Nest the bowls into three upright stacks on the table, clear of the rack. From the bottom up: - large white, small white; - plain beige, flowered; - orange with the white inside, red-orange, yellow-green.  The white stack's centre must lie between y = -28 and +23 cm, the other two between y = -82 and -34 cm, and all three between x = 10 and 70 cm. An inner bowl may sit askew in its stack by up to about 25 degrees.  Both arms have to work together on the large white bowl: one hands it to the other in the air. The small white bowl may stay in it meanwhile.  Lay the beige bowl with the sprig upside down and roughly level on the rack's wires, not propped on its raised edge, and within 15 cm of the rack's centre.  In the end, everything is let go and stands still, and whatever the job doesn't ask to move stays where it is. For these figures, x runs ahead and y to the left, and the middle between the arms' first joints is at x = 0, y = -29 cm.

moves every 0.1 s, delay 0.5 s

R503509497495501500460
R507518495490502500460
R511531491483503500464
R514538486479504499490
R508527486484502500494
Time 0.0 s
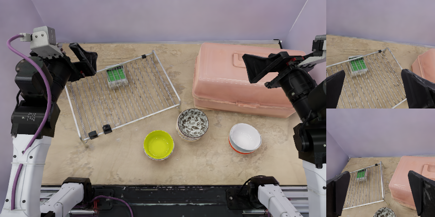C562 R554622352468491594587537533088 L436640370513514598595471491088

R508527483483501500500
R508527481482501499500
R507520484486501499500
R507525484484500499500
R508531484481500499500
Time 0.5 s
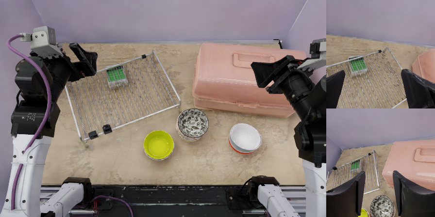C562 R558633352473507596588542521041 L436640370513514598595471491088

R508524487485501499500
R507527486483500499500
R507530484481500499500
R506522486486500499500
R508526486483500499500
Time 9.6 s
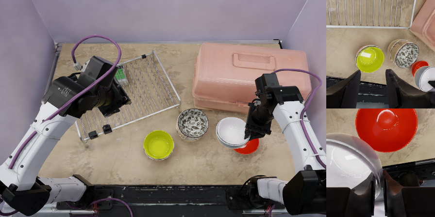C562 R564707331495599512595508471010 L464672345512585552581462544040

R460478511506492504492 L517511479482495495500
R461477512506492505492 L515512481483496496500
R454478513506490506492 L512520486486497498500
R453478515507490506492 L508525490490498500500
R449478517508488505492 L507526493494499500500
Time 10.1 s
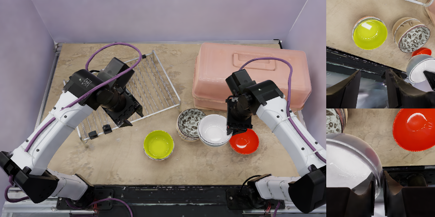C562 R548702333494598517599508489010 L472679337517595526574471560040

R444479518509487506492 L507516496497500499500
R444480519509487506492 L506507498
R444481520509486506492 L504500498
R457480516507490506492 L502500497
R458481516507489506492 L501500495
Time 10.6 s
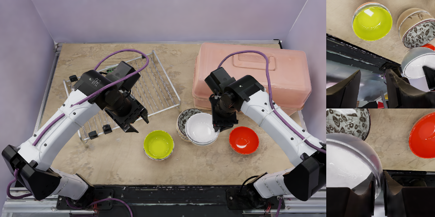C562 R537701336495598520600504504010 L476686334519597513571477567040

R461481514507490506492 L501500495
R460481514507489506492 L500500495
R461482512506489506492 L500500496
R467481510506491506492 L499501496
R472480509505492507492 L498501497
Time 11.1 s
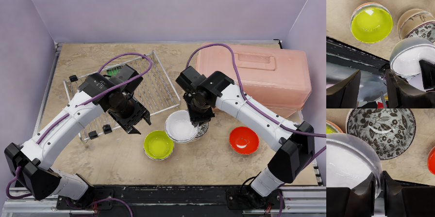C562 R520701341493597523598502521010 L478688334520597513571477567040

R475479508505494507492 L498501497
R476479507505494507492 L498499498
R476480507505495507492 L498499499
R476480506504495507492
R477480506504495507492
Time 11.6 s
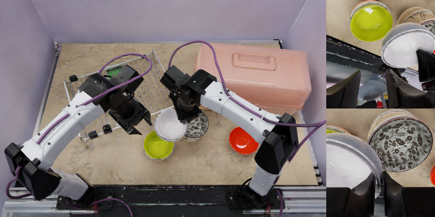C562 R510703345492596526595499532010 L478689333520597512570477567040

R477479506504495508492
R480479505504496508492
R483478504503497508492
R484478504503498508492
R485478503503498508492
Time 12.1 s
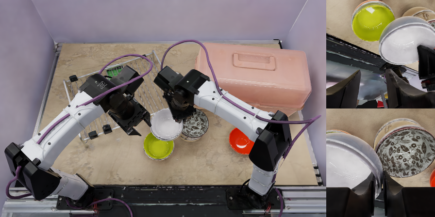C562 R506703346492596527593498537010 L478689333520597511571478567040

R486478502503498508492
R486478502503498508492
R487480502503498507492
R491484500502499506492
R495491499500499504492
